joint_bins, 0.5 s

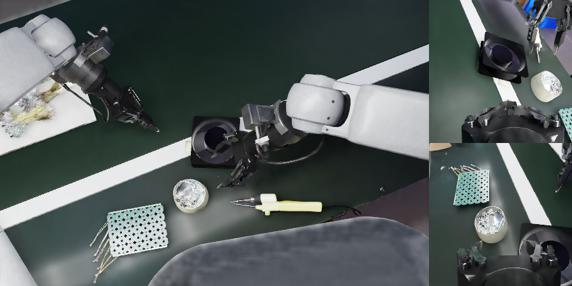R joints 20 29 -73 118 50 -33 -39, 306 -38 79, -12 58 -80, 99 1 -14, 72. L joints 140 67 -63 -65 -84 -4 74, 433 85 58, -47 -56 -69, -88 19 44, 0. Camera 110 1 954, 28 -5 -96, -16 -99 0

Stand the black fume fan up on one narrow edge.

143 128 114 107 141 133 108 164 128 131 127 126 125 133 126 0
